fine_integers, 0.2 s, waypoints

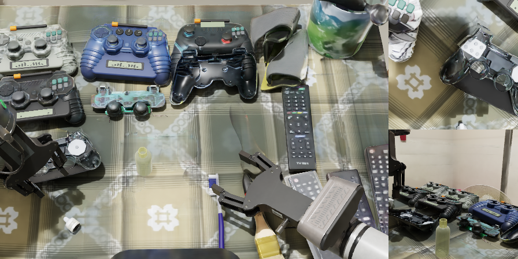R 325 -95 57, 61 71 -34, 76 -65 0, 66. L 308 186 102, -13 -28 -95, 66 -74 12, 40. Camera 12 6 873, 43 -4 -90, -3 -100 3
32542,-9530,5704,-20340,-9443,-14282,6560,30762,18629,10172,27195,10148,-3331,3952

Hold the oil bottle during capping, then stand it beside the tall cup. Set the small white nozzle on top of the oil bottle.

31451,-7338,4908,-19988,-10010,-13840,6560,29207,17174,9942,26493,11329,-5157,3428
